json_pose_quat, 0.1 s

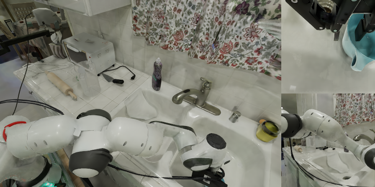R 578 -584 -145, 5 -19 -98, 28 -94 19, 34. Camera 187 -490 687, 51 50 -70, 70 -72 0
{"arm": {"position": [0.578, -0.584, -0.145], "rotation": [0.096, 0.985, 0.144, 0.012], "gripper": 0.034}}

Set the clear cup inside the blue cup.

{"arm": {"position": [0.578, -0.581, -0.125], "rotation": [0.098, 0.985, 0.143, 0.014]}}
